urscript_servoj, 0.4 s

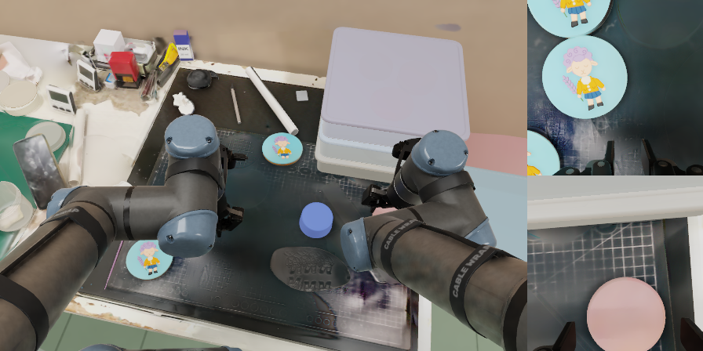R joints -61 -103 -131 -28 85 28, 484 -157 37, 17 0 -98, 1 -100 0, 87. L joints -74 -77 -143 -50 90 8, 329 204 79, -1 0 -100, 13 -99 0, 27. Camera -6 10 875, 52 13 -85, 25 -97 0
servoj([-1.0651, -1.7928, -2.2803, -0.4866, 1.4897, 0.4922]) # right
rq_move(1) # right
servoj([-1.2977, -1.3442, -2.4929, -0.8790, 1.5740, 0.1352]) # left
rq_move(178) # left

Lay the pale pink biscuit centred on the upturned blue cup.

servoj([-1.0714, -1.8662, -2.2847, -0.4087, 1.4903, 0.4858]) # right
rq_move(177) # left
